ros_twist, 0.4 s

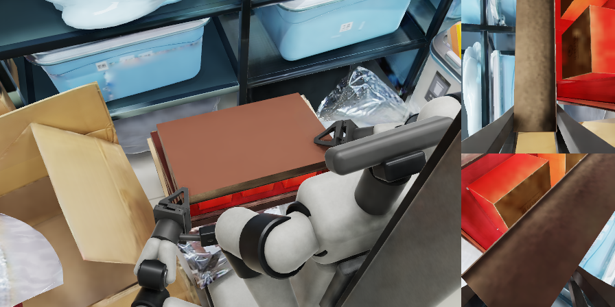R 286 -122 98, 50 63 -59, 18 60 78, 55. L 249 246 129, 79 -56 -23, -23 7 -97, 30. Camera -263 322 1082, 51 -19 -84, -34 -94 0

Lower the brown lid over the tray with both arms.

right_twist: {linear: {x: 0.028, y: -0.002, z: -0.009}, angular: {x: 0.00, y: -0.03, z: 0.01}}
right_gripper: {position: 0.016}
left_twist: {linear: {x: 0.028, y: -0.001, z: -0.018}, angular: {x: 0.00, y: -0.01, z: 0.00}}
left_gripper: {position: 0.000}
